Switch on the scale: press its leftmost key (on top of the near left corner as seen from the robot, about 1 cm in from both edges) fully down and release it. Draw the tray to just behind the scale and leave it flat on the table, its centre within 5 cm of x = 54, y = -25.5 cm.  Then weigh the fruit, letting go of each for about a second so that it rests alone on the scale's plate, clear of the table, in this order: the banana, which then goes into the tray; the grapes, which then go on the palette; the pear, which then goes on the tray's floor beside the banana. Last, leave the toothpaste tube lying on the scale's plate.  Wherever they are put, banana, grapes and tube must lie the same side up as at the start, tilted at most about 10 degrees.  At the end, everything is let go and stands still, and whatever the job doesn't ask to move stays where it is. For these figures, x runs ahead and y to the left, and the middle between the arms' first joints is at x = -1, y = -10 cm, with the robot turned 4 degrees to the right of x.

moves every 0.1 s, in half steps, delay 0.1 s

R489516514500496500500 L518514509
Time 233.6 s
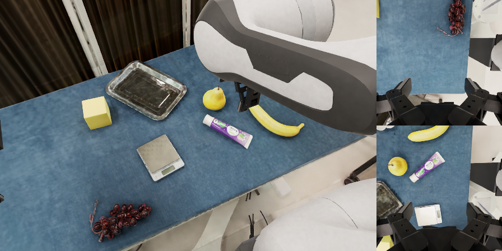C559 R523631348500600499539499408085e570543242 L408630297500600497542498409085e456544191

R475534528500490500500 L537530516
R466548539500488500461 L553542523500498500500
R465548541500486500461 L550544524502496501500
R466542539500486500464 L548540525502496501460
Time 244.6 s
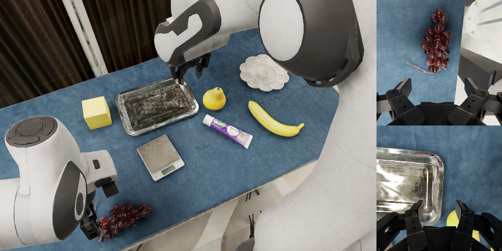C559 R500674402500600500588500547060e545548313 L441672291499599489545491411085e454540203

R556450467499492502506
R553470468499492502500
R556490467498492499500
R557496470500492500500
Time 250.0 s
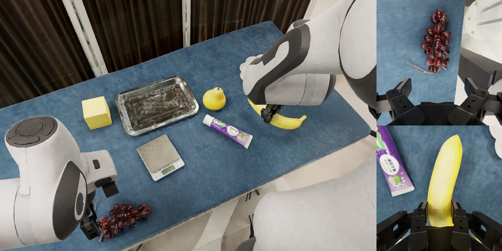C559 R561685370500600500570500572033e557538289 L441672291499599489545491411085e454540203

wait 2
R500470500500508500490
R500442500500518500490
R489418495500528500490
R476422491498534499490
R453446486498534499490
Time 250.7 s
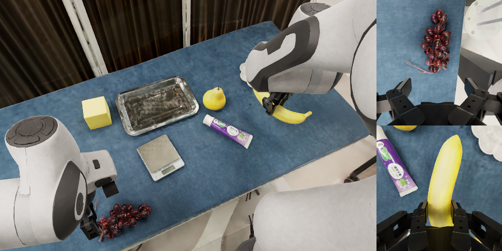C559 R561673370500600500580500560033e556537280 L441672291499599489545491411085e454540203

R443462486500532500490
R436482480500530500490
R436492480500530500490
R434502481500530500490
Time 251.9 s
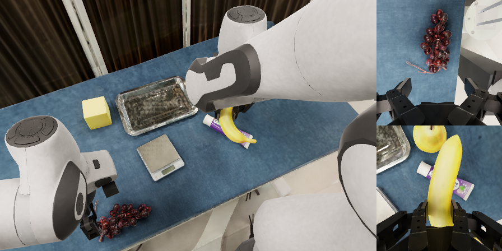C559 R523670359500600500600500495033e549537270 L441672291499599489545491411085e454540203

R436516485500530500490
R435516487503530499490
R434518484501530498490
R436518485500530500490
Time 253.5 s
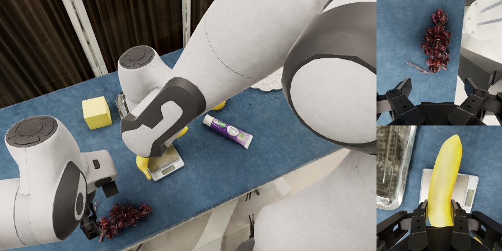C559 R474684346500600499563500422033e541541296 L441672291499599489545491411085e454540203

R484532497500508500490
R487526500502506501490
R493514501
R495512497
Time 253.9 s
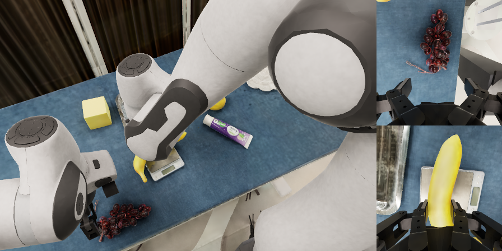C559 R472689346500600499559500419033e540544302 L441672291499599489545491411085e454540203

R496514498
R497516501
R497518501
R496514500
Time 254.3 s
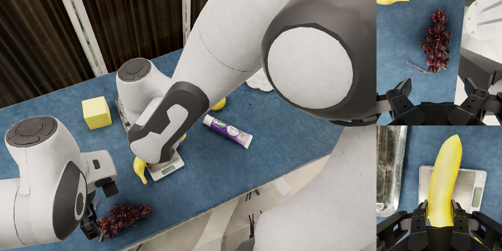C559 R472691346500600500558500419033e539545304 L441672291499599489545491411085e454540203

R496510500500502500523
R497504501500502500523
R498502499500500500523
R500502500500500500516
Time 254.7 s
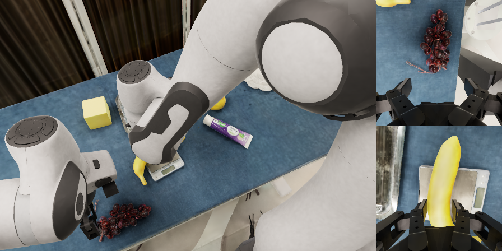C559 R471693346500600499558500418048e538546306 L441672291499599489545491411085e454540203

R498502499500500500508
hold
hold
hold
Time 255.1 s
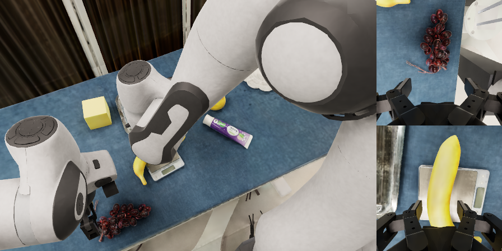C559 R471693346500600499558500418056e538546306 L441672291499599489545491411085e454540203

hold
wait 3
R500500500500500500460 L517512506
R500502500500500500460 L534524512503500499500
R500502500500500500460 L549534519
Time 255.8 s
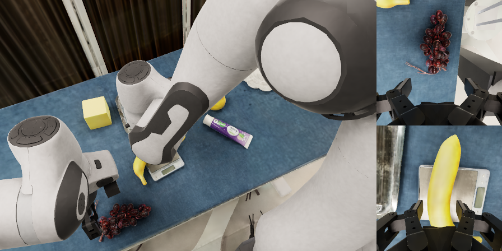C559 R471693346500600499558500418048e538546306 L443674292499599489545491411085e454539205

R500500500500500500460 L549536519504500500500
R501500498500500500465 L546534520506500501500
R503500499500500500466 L548534521506500501500
R501474507500504500467 L540540515504500500500
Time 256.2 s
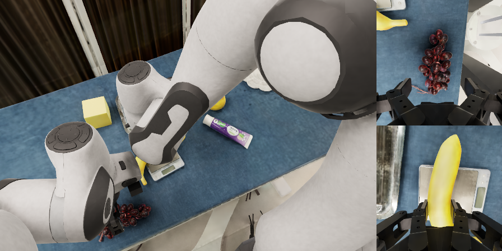C559 R471693346500600500558500418033e538546306 L453681295499600492545494411085e452537217

R500448513500508500467 L533548514504500500500
R500446538501512498490 L516556508
R497468552501516498490 L507556503
R495498566497516501490 L499544502
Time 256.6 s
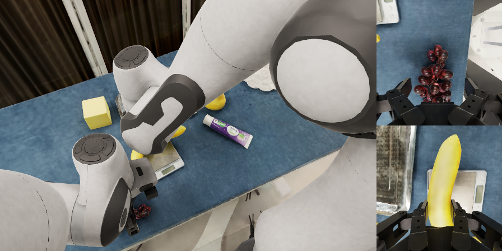C559 R471685351500600501551500414033e540543301 L459691297499600494544495411085e450537232

R496504569497516501490 L499532502
R495502566500516500490 L499516502502500501460
R493498565501516498490 L499508502502500501460
R493502565501516498490 L500500500502500501460
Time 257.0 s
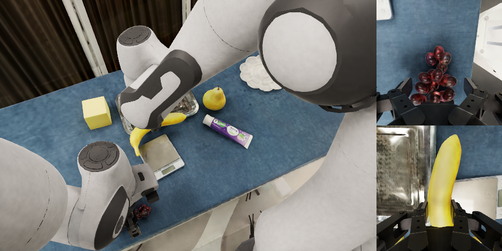C559 R470685365499600500540500408033e540547309 L459697297499600495545496411077e447538242

R494502568500516500490 L500500500500500500460
R494502568500516500490 L500500500500500500460
R495502566498516499490 L500502500501500498460
R492502567499516497490 L501476503501500498460
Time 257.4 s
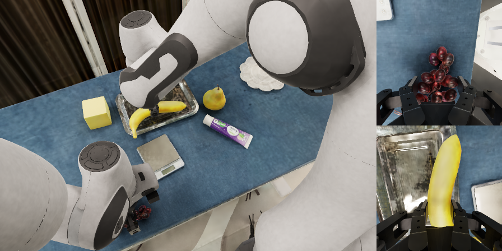C559 R470686379499600500528500404033e539551316 L459697297499600495545496411060e448538241

R492502567501514498490 L503450504500500500460
R493504565500514500490 L505432509
R494508559500514500490 L508438511
R495508538500510500490 L503468508
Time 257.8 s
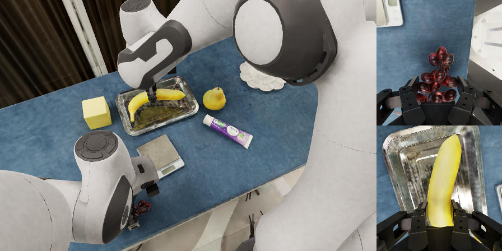C559 R469687394500600500516500401033e537557324 L460685299498600495544496411060e452537228

R494516522500506500490 L499490502
R497522512500504500490
R498526517500504500490
R499522515
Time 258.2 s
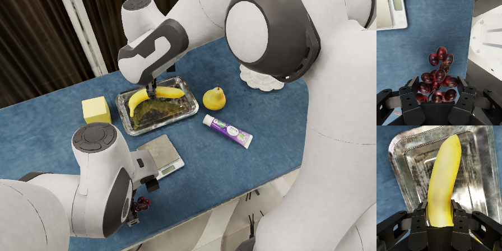C559 R468691397500600499513500401033e535561327 L460684299499600495545496411060e452537225

R497510510501502498490
R497508505
R498510504
R498514504
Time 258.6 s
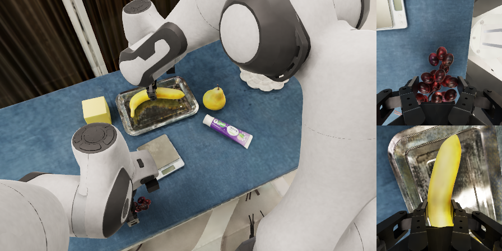C559 R468694399501600500512500401033e534563329 L460684299499600495545496411060e452537225

R498512504
R497510501
R499506502500500500521
R498502504500500500521
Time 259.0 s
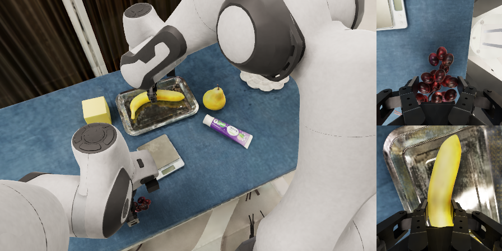C559 R468697399501600499512499401033e534565330 L460684299499600495545496411060e452537225

R498500504500500500521
R499500502500500500515
R500498500500500500506
hold
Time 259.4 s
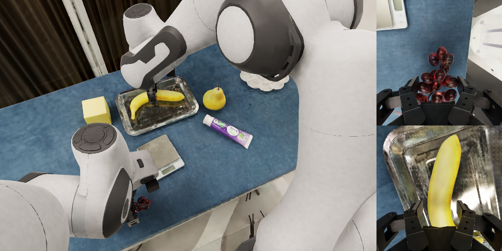C559 R468697399501600499511499401054e534565330 L460684299499600495545496411060e452537224

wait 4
R504472500 L504480511
R509442500 L508458520500498500490
R532432498499492502531 L518464537500496500490
R551446496499484502531 L523486544498494499490
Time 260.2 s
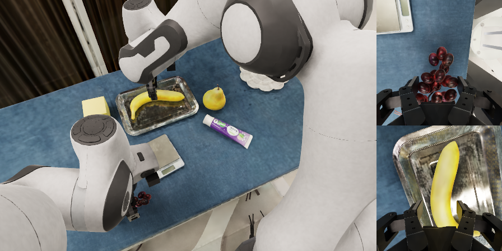C559 R470687399501600500514500401057e536561327 L461678303499600496546497411060e453537223

R548474497499486502528 L518508537
R543478498499484502519 L517508548500496500490
R546476496499480502511 L520504554501494503490
R563474497499480502500 L530506563499492502490
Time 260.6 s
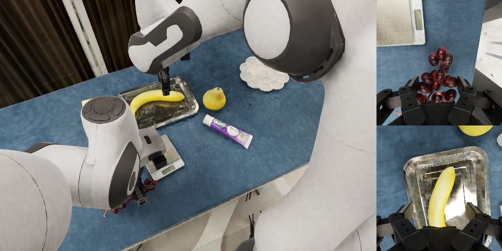C559 R481682399501600500527500404085e542554322 L466679313499600496549497413060e451537231

R567474499499480502500 L526508566498492499490
R559476497499480502500 L525506563
R560476496500480500500 L526506561499494502490
R563474497500480500500 L528508562499492502490
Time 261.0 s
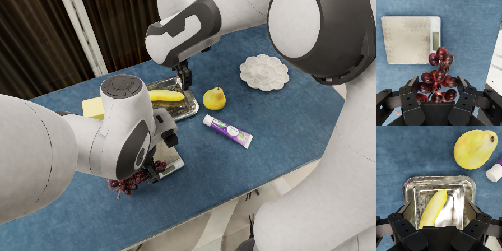C559 R493677400501600500540500408085e547550317 L471680324500600496552496415060e447539243

R560476496499478502500 L525508563499494502490
R559476497499478502500 L525508563498494499490
R562476496499480502500 L526506561497494501490
R555478497499484502500 L526510561499494502490
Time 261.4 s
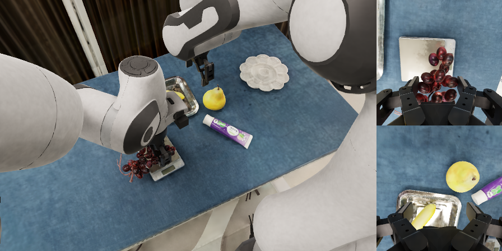C559 R508671399501600500555499417085e551545310 L477681338501600495557496418060e444544257

R541482498499488502500 L522514555499494502490
R521490499500492500500 L516512536
R505498498 L505520522500496500490
L502526514
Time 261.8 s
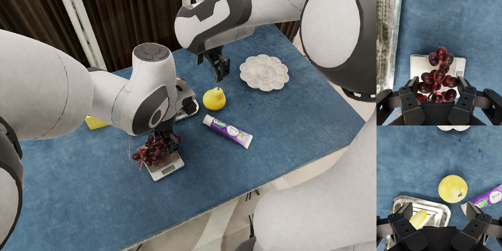C559 R513669399501600500560499420085e552544306 L480683346500600495559495419060e442548266

L506532514
L506526514
L503514512
L499512506
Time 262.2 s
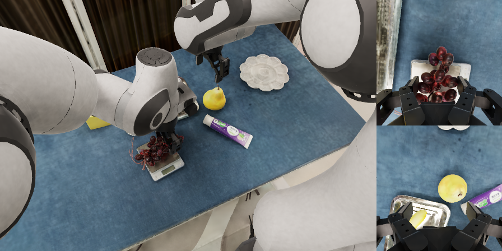C559 R513669399501600500560499420085e552544306 L481688348500600495560496420060e442551270

L500516504
L500518504
L500518504
L500512504
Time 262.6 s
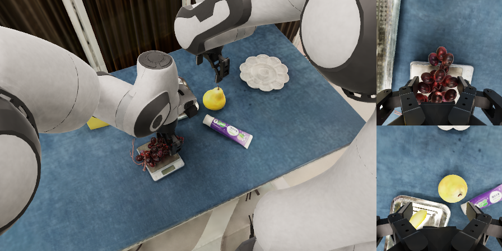C559 R513669399500600500560499420085e552544306 L481691348500600495560496420060e442552272

L500508504500498500525
L500506504500498500525
L500504504500500500525
L501504503500500500519
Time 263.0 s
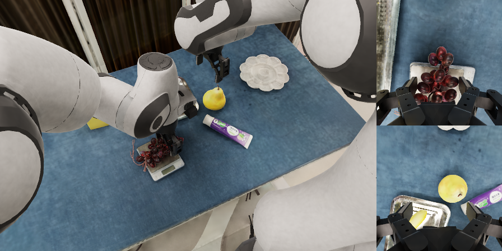C559 R513669399500600500560499420085e552544306 L481692348500600495560496420075e442553273

L501502503500500500510
hold
hold
hold
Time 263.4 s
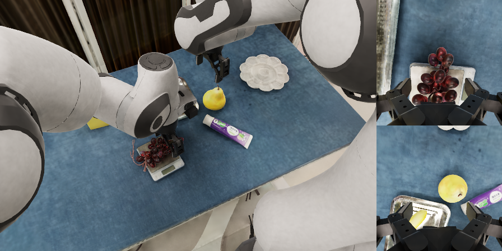C559 R513669399500600500560499420085e552544306 L482692348500600495560496420085e442552272

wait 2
L495472497
L491444496
L474432481
L459444465
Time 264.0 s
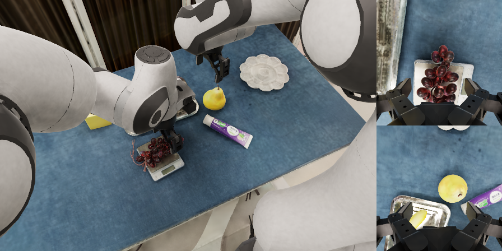C559 R513669399500600500560499420085e552544306 L480686348500600495560496420085e442550269

L469478472
R486502478 L466488475
R473504458 L463488471
R462504442 L445484458
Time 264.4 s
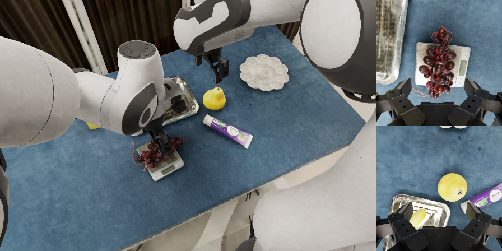C559 R511670395501600499560499420085e551543305 L471680342500600494560495420085e442544258

R463502442 L442484459
R465504443 L450490460
R465506443 L449490462
R466504441 L446488461
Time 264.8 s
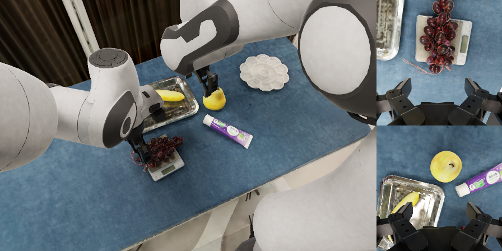C559 R503671384501600500561499420085e549541298 L459677334500600494560495420085e443540249

R465504443 L448488461
R465504443 L448490461
R465506443 L447488463
R465504443 L446488461
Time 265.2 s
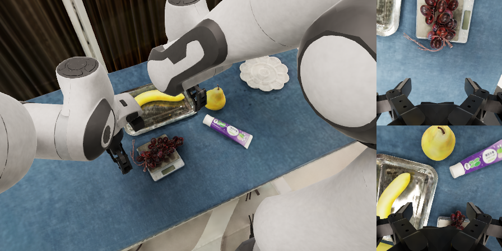C559 R495672372501600500561499420085e546539293 L448675327500600495560496420085e445538240

R465504443 L447488459
R465504443 L448488460
R465504443 L448488461
R467504444 L446488461
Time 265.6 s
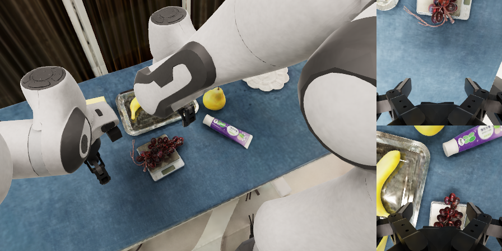C559 R488673360501600500561499420085e544538287 L437673319500600495560496420085e447537231

R465504448 L449490462
R480502468 L469492476
R488500479 L477494482
R493500483 L476494482
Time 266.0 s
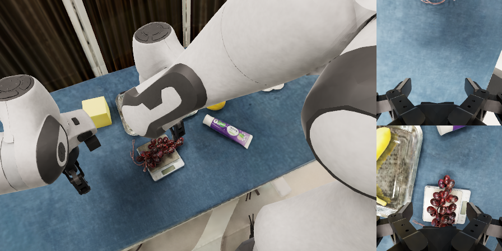C559 R483674353501600500561499420085e543538284 L429671314500600495560496420085e448536226

R488502479 L469494476
R487500481 L476494480
R495500491 L492496489
L493496492
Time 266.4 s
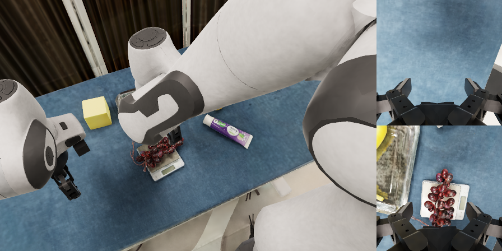C559 R481674350501600500561499420085e543538283 L424671311500600495560496420085e449536224

L489496490
L486496489
L486496489
L487496489
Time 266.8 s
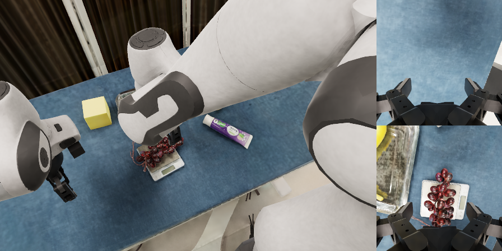C559 R481674349501600500560499420085e543538283 L422670309500600495560496420085e449536222

L487496489
L493498492
L498500495
hold
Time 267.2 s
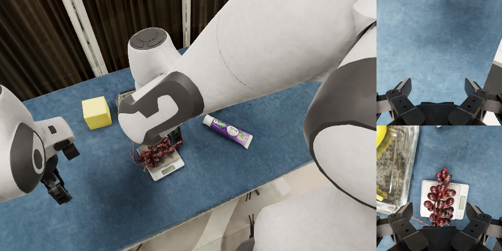C559 R481674349501600500560500420085e543538283 L420670308500600495560496420085e450536221

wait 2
R504518495500502500500
R508538493
R507556495500504500500
R504558500
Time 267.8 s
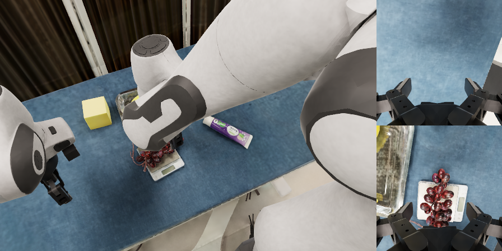C559 R482681348501600499559499419085e542539288 L420670308500600495560496420085e450537221

R501552503
R499550502
R496540503
R498530504
